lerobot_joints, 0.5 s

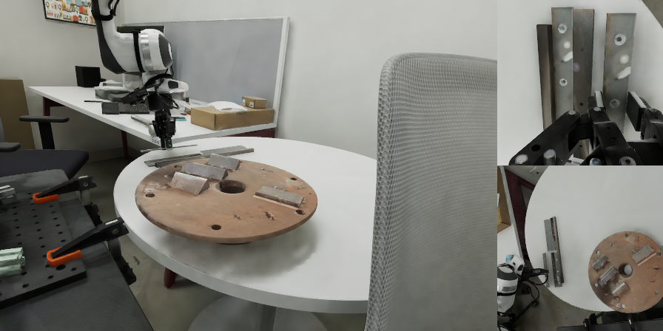R joints 24 37 17 -112 -34 134 61, 451 336 32, 2 -27 -96, -7 96 -27, 24. Camera 150 -499 298, 57 75 -34, 81 -58 9
{"j1.pos": 24.1, "j2.pos": 37.3, "j3.pos": 16.7, "j4.pos": -112.4, "j5.pos": -34.2, "j6.pos": 134.0, "j7.pos": 61.4, "grip.pos": 29}

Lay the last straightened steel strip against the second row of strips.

{"j1.pos": 24.3, "j2.pos": 37.5, "j3.pos": 16.5, "j4.pos": -112.0, "j5.pos": -34.1, "j6.pos": 133.5, "j7.pos": 61.4, "grip.pos": 0}
